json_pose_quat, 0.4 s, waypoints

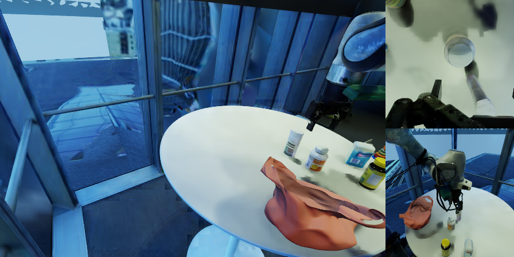R 529 -112 158, 0 2 -100, 35 94 1, 87. Camera 286 571 459, 73 -47 -50, -52 -86 6
{"arm": {"position": [0.529, -0.112, 0.158], "rotation": [0.003, -0.180, -0.984, -0.008], "gripper": 0.087}}

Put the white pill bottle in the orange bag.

{"arm": {"position": [0.502, -0.110, 0.158], "rotation": [0.001, -0.224, -0.975, -0.001]}}
